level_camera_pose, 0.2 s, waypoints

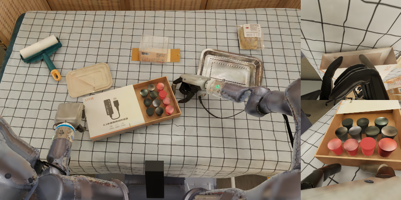R 89 840 389, -68 57 -46, -45 17 87, 34, tips -2 95 118, -16 123 141, -25 79 102, -36 79 79, -53 78 71. L -257 827 287, 54 84 8, -15 0 99, 33, tips 34 92 116, 61 120 134, 54 77 86, 61 79 67, 72 81 52. Camera 860, -1 91 41, 100 2 0
R522710347432557454455517587034t500500500i500500500m500500500r500500500l500500500 L436707322554584508485500599033t500500500i500500500m500500500r500500500l500500500

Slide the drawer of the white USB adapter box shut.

R513710344432557454455518588040t500500499i500499500 L436707322554584508485500599040t500500499i500499500
